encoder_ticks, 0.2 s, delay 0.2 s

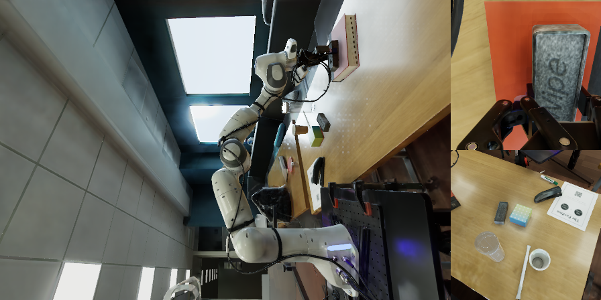R joints 15 69 -13 -61 14 136 3, 791 81 77, 13 -2 -99, 7 100 -1, 50. Camera 207 -832 514, 16 99 4, 0 4 -100
2214,2831,1895,1350,2210,3594,2082,50

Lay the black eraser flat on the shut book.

2211,2846,1896,1364,2212,3604,2082,10
